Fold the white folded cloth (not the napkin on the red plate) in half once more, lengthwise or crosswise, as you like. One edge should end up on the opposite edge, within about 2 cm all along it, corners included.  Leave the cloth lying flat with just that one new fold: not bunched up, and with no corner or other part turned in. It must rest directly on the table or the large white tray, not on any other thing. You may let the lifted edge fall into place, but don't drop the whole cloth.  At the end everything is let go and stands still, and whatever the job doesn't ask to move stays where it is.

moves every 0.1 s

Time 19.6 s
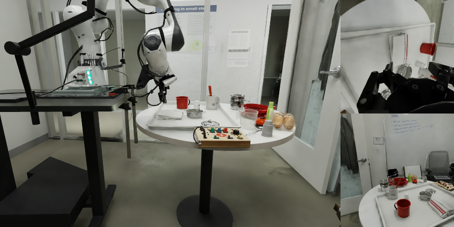C514 R496540497514571569515430570089e448388492

hold
hold
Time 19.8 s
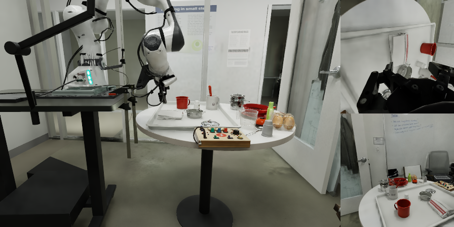C514 R496540497514571569515430570089e448389492

hold
hold
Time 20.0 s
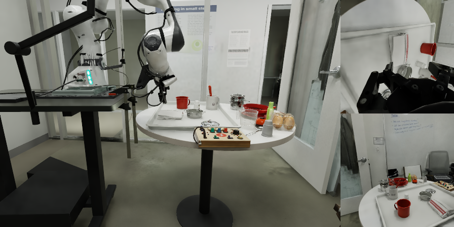C514 R496540497514571569515430570089e448389492

done
